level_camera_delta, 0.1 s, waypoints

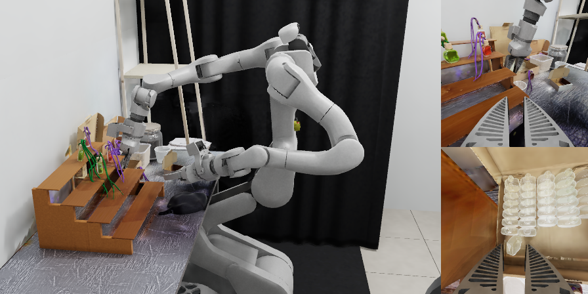R -399 787 1808, -31 94 -14, 12 19 97, 43. L -178 707 1643, -68 40 61, 67 0 74, 29. Base. Camera 831, 0 34 94, 100 0 0

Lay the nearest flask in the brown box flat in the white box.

R496499500500502501501 L500500500500500500501 B500500500
